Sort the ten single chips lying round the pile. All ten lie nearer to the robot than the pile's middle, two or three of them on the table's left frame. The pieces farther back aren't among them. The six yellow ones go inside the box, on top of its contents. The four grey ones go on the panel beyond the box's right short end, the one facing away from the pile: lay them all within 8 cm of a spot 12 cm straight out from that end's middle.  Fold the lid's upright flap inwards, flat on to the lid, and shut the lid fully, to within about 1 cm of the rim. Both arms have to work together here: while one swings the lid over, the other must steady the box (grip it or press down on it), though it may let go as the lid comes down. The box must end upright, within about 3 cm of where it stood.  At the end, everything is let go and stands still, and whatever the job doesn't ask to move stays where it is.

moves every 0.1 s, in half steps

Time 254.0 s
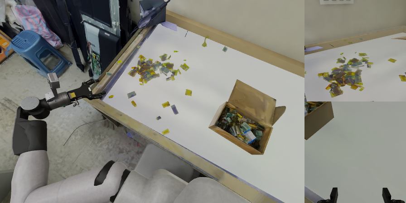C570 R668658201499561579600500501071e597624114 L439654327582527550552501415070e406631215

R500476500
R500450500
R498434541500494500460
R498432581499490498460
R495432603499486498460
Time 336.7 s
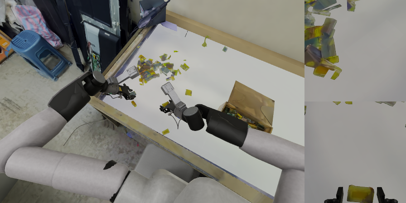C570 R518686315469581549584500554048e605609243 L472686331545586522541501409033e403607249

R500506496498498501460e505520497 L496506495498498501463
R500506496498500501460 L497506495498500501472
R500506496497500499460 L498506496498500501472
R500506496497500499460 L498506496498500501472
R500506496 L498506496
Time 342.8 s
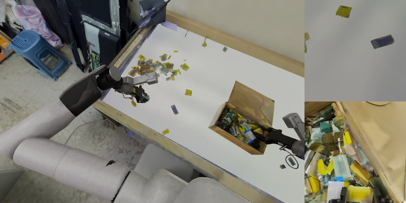C570 R628672278473582551589500546042e640603165 L496678319550587503502502400028e406609258

L629550408498580501490e549524605
L604544411497570499490e549524587
L562530436496546500490e536516556
L523516473498518501490e517508525
L503506496
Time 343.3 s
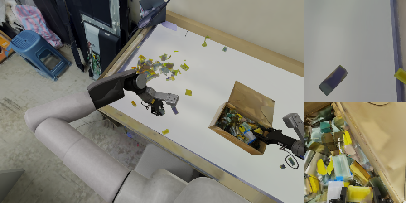C570 R628672277473582551589500546042e640604165 L514686304546586481461500408028e415613274

hold
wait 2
R500500500501500497514 L501500502500500500514
R500500500501500497512 L500500500500500500511
R498498501500500500509 L500498500500500500509
hold
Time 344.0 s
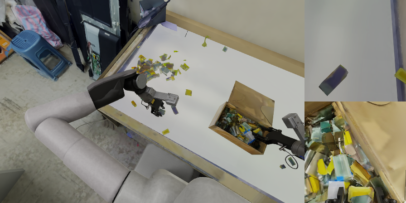C570 R628672277474582551589500546051e640604165 L514686304546586481461501408038e415613274

R501474502 L500474500
R500450500 L500452500
R500458504 L504462503
R500482504 L502486504
hold
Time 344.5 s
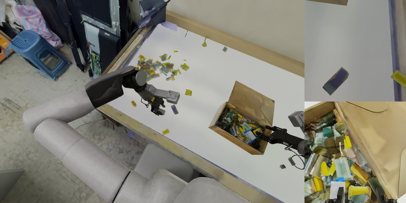C570 R628666277474582551589500545051e640603164 L514680304546587481461501408038e414612273

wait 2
L496496502498492501500e495498494
L485492514496474497500e482494473
L461490530495450498500e467486447
L426494541493432504500e459476425
L393496541495424512500e459460411
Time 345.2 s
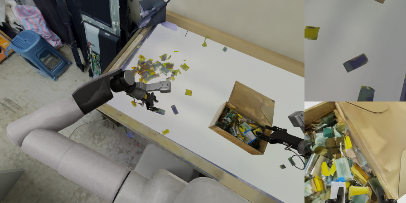C570 R628666277474582551589500545051e640603164 L504678312551586497501496400038e408608262

L363502529494422523500e467446405
L349504510493430532500e478438410
L353502492494444534500e488436421
L379498481495458531500e496444437
L423496484497476521500e501464462
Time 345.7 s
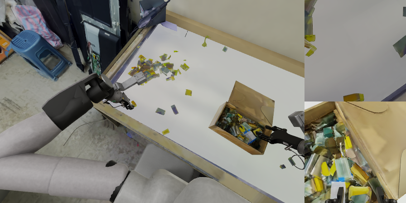C570 R628666277474582551589500545051e640603164 L470678313524596514552499415038e404595244

L471498492500492509500e501484484
L494500496
hold
hold
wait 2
R495498507e501498502
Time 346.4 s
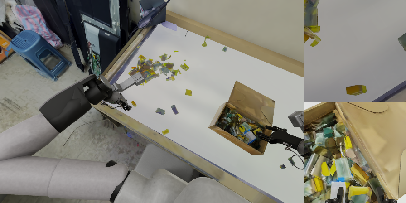C570 R628666278474582551589500545051e640602165 L468677312521597514554501416038e404593242

R481494520504498500500e502494513
R458488541508494498500e504486527
R433486555511490499500e505480542
R411480568513488500500e504474558
R394482574513490500500e500470569
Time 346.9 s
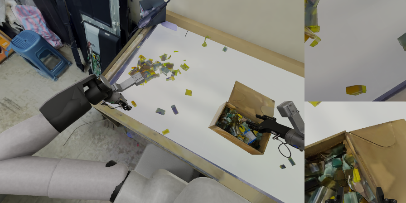C570 R613661291472576558587495549051e640598174 L468677312521597514554501416038e404593242

R374484575512490503500e498468581
R357488568512490505500e492468588
R351494560508492507500e484468595
R345504547504494507500e477470598
R347514533501498506500e469472600
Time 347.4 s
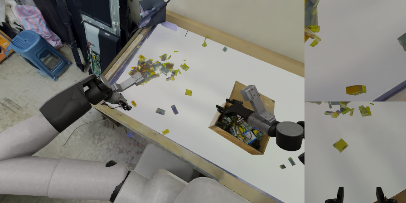C570 R582657307466569564586495551051e638591194 L468677312521597514554501416038e404593242

R351528513496502506500e461476597
R362540496493506504500e455480595
R375548481487506502500e451484591
R390554467484508499500e447488584
R411558459485510496500e448492575
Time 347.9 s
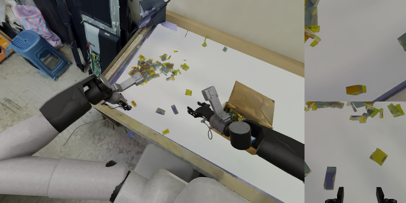C570 R548668305470573561590502543051e625586218 L468677312521597514554501416038e404593242

R424558450486508494500e449496565
R444554449484506490500e453498554
R459546453485506492500e460500542
R472534465490504494500e470500530
R484522477494502496500e482502518
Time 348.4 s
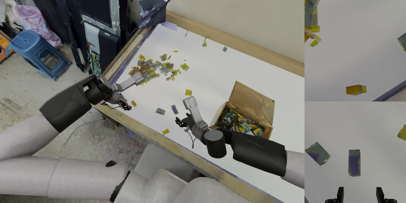C570 R538678295478581554593500537051e616585229 L468677312521597514554501416038e404593242

R493510490e493502508
R498504496
R499504498
hold
hold
R493506508499500498496 L506506504501500497524
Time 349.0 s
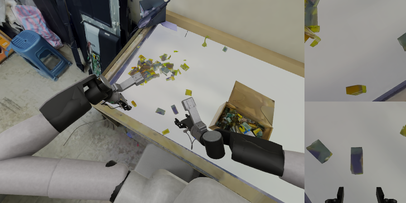C570 R537679295479582553593500537051e615586230 L468678312522597515554501416043e404593242

R487508520 L510510506500502496524
R485508525 L512512507500502496515
R490506516e503532512 L507508505
R489508514e505538511 L509510505503500496500
R487510520 L511510508
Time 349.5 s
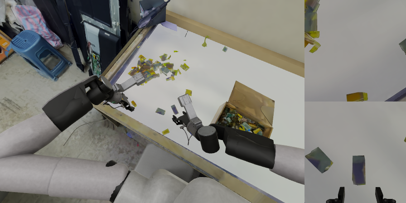C570 R534681299479582553593500537048e613590234 L470680314524596516553501415062e404594243

R487508524 L512510505500502496500
R488506517 L512508505e504494507
R489506514e500528509 L507508505503500496500e503492505
R490506516e502532508 L506510504
R489506514499498503500 L505510502
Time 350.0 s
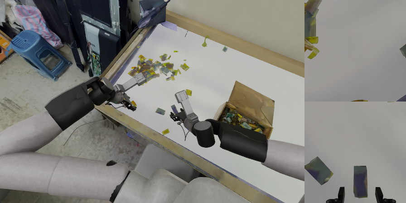C570 R532682304479582553593500537048e612595237 L473682315527595517553501415062e404594245

R492504515 L508508503501500497500
R493504512 L506506504
R492504511e499526507 L504506503
R495506507e503530505 L504508505
R497510504 L504510503
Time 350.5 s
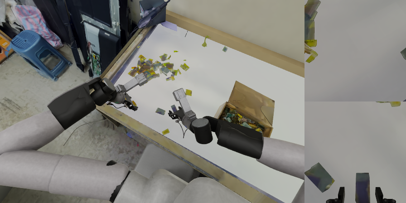C570 R530683306478582553592500538048e611599238 L474683316528594518553501415062e404595246

R500510504 L503512501
R500510504 L503512501
R499510503 L504510503
R499512503e504524503 L504510503
R499512503e504526503 L503512501
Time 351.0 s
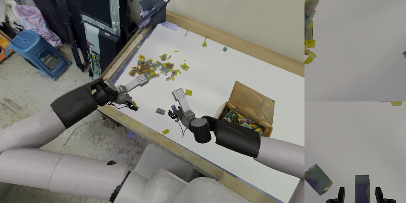C570 R529685307478582553592500538048e611602239 L475685316528594518553501415062e404596248

R499510503 L503510501
R502508504 L501508502
R502508504 L501508502
R500510500 L500508500
R500510500 L500506500
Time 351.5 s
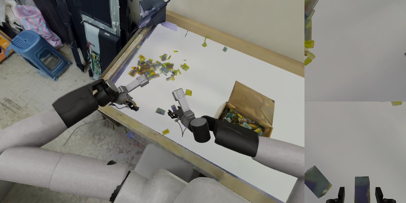C570 R529686308478582554593500538048e611604239 L476687317528594518553501415062e405596249

R501510497 L500506500
R501510497e503516501 L499508498
R503510496499500498460e503518501 L499506498499500498460
R502510495497500499460 L498506496499500498460
R502510495497500499466 L496508495498500501460
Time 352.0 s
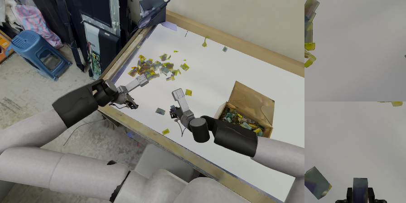C570 R529687308478581554593499538023e611606239 L476687317530593519553501415039e405596249

R502508495497500499478 L496508495496500502462
R502508495497500499478 L496506495496500502462
R502508495497500499478 L496506495498500501462
R502508495 L496508495
R503508496 L496508495
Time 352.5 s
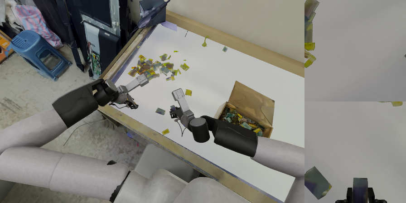C570 R529687308478581554593499538023e612606239 L476687317530594519552501415039e404596249

R503508496 L497506495
R503508496 L497506495
R503508496 L496508495
R503508496 L496508495
R502484495 L496482495
R502458495 L496456495
R537434484 L513434500502504499490
R574424475 L531428500504510498490
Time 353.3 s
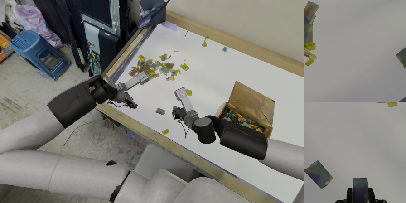C570 R534679304479583552592500538023e616601234 L477679315529594516551499414039e404596247

R592426466 L539428499504512498490
R592424464 L538428501504512498490
R590424465e566476403 L538426501505512497490
R591422467e559482398 L538426501505512497490e505494515
R590424465 L538428499503512496490e508492521
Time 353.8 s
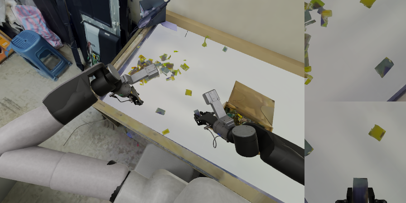C570 R556662294479583551592500539023e632594211 L486661314531594514542499409039e405596250

R592424464 L534432497501512497490
R592424464 L534430501504510498490
R591422467 L538430499504510498490e518446514
R555448484504504500490 L518462500503508501490
R520478499504504500490 L504490503
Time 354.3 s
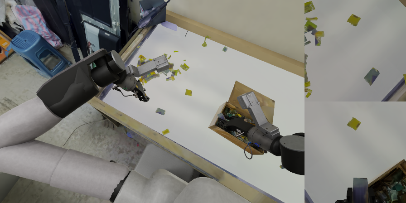C570 R574648286479583552593500538023e639593190 L493647313533593512534500406039e408590254

R500496500
R501496502
R501496502
R501496502
hold
R504498503e500502496
R512496507504502503490e502504490
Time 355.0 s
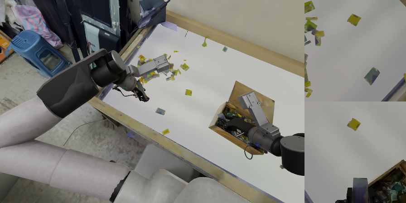C570 R575647286479582553593499537023e639593189 L493647313533593512534500406039e408589254

R524492513506502504490e504506480
R537490516508504503490e505506473
R549486518509504505490e504508467
R560486517511504504490e505510460
R572486516512506503490e504512454
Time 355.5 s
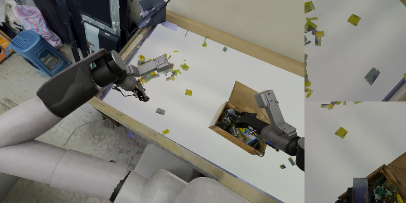C570 R585644291478576561593499536023e640595181 L493647313533593513534500406039e408589254

R578488509512504503490e502516450
R587490504510504502490e500518446
R593496494509504500490e500520445
R597502484508504498490e496524442
R597512470e495528440
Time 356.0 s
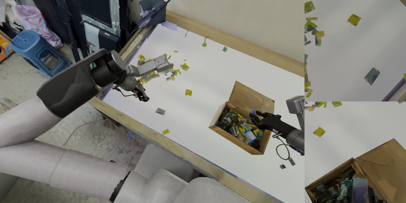C570 R607643289479571568594495535023e640600167 L493647313533593513534500406039e408589254

R595520462502502499490e492528442
R593528452498500496490e488530444
R587536442495500498490e487532446
R580542436493500499490e484532450
R571548432489502501490e483532452
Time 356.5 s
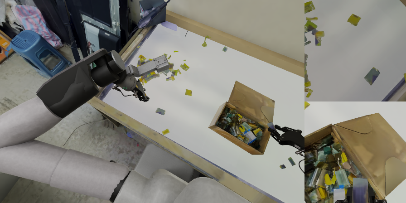C570 R629651275480574564593493537023e637608153 L493647313533593513534500406039e408589254

R561550430487502502490e483530457
R552552428487500502490e483528461
R542550431487500502490e483526466
R534546439487502502490e484524472
R525534450490502503490e488520479
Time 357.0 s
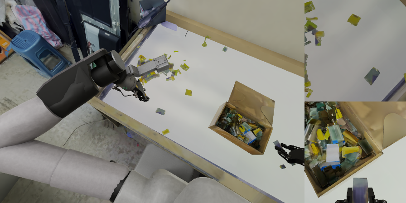C570 R640664258479581555593498537023e633614145 L493647313533593513534500406039e408589254

R516522465493500504490e491516487
R510514480e495510494
R505504493e498504496
hold
hold
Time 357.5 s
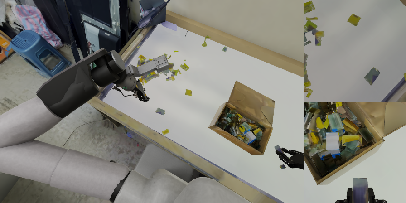C570 R642666255478582554593500538023e632616143 L493647313533593513534500406039e408589254

hold
hold
R510526497e500498500
R529580490e501496502
R540626478e502496504
R530616470495502503490e503496505
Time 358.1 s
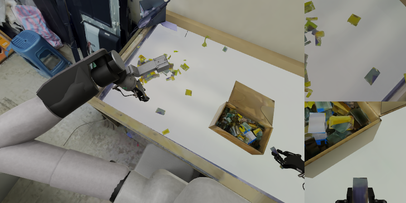C570 R648682253479581555593499538023e632616143 L493647313533593513534500406039e408589254

R513558480e502498504
R502516495
hold
hold
hold
L503500501499498498490e499504503
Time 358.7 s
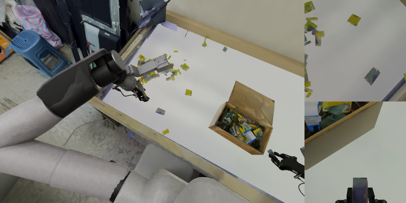C570 R649686251478582553593500537023e632615143 L493647313534593513534500406039e408590255

L511502504496498493490e498514510
L523506506493500486490e497530517
L538508510489500478490e497544526
L553510512489502474490e502556535
L566510512488504470490e506566544
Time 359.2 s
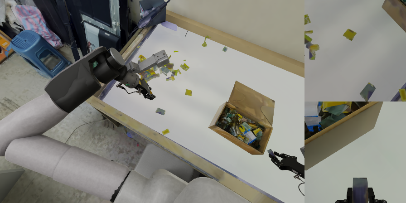C570 R649686251478582553593500537023e632615143 L500648315546589507534490406039e408598259

L582510509483506466490e515574553
L599510507481508465490e526576563
L616510501481512467490e542574573
L632508493483516470490e557568581
L641510480481520474490e574560586
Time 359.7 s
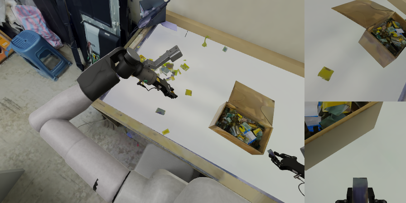C570 R649686251478582553593500537023e632615143 L529652316571570487517466408039e418617278

L652510465483524479490e590544587
L659508456488526486490e605528587
L658510440492530493490e617510585
L653512430496530497490e626490576
L644518425503530505490e632472565
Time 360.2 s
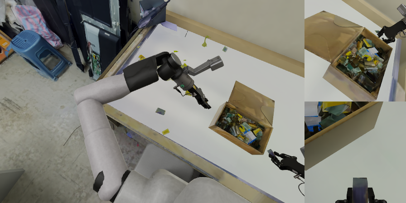C570 R649686251478582553593500537023e632615143 L568655302570562465492458410039e446621297

L629526423510528511490e636456551
L616532428516526514490e636442536
L598540436522524518490e630432521
L581542451527522518490e623426505
L566540467531518518490e612424492
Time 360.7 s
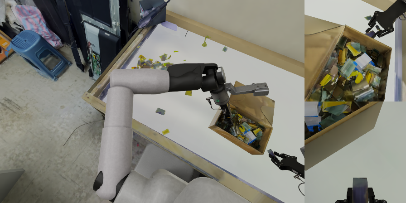C570 R649686251478582553593500537023e632615143 L594665287553576463477471407039e478606304

L554538487535514516490e601426479
L544532499535512516490e589432472
L534528510534508515490e578440468
L528520515529506510490e562448467
L519512520524504508490e548458470
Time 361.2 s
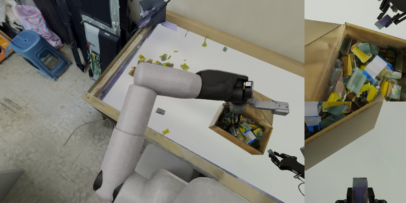C570 R649686251478582553593500537023e632615143 L604672288541589482471494404039e498592298

L514508520519502506490e535470476
L508504512512502503490e522482485
L503502505505500502490e508492494
hold
hold
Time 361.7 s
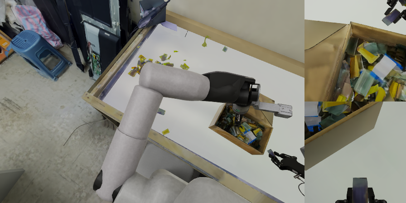C570 R649686251478582553593500537023e632615143 L605672290539591488470500404039e502588295

hold
hold
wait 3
R500498500500500500514 L500500500500500500514
R500498500500500500512 L500498500502500499511
R500498500500500500509 L500498500502500499509
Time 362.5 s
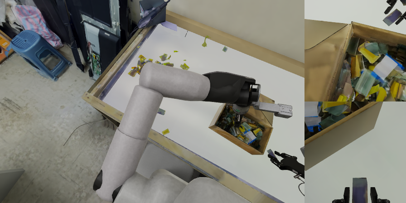C570 R649686251478582553593500537033e632615143 L605672290539591489471501404048e502587295

hold
R500474500 L499476498
R500450500 L499452498
R474434511502488499512 L471432523500498496511
R445432516502476499512 L438428546499496494511
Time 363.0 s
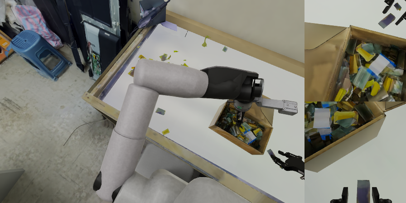C570 R645677251475582551591501542040e632615143 L601663292540591488471500404055e496583295

R435430521501472497507 L421428561501494493507
R435430521501472497500 L419430557500494491500
R435428521502470499500 L421430557498494492500
R436430520502470499500 L421430557498494492500
R435430521501470497500 L422430558500494491500
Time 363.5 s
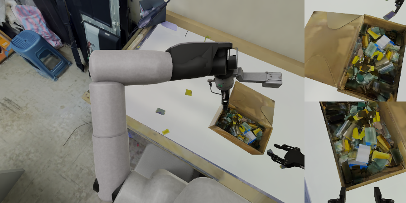C570 R628659256462582543577501564044e635610149 L580645306546588488476500403059e472576296

R434432519501470497500 L421430557500494491500
R434430519502472499500 L421430557501494493500
R434432519502472499500 L421430557501494493500
R461460512501482497500 L455458535502496495500
R489486505501494497500 L488484517
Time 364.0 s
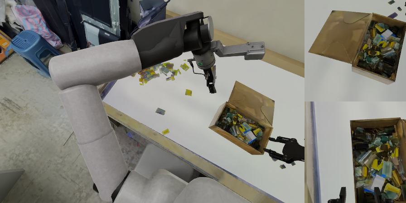C570 R614646260455582535562500579044e638603157 L564631317551585490480500402059e455574292

hold
hold
L494518514501500497500e491512504
L473566549499498494500e474544515
L439630579498496492500e452578524
L405680584495494494500e436600520
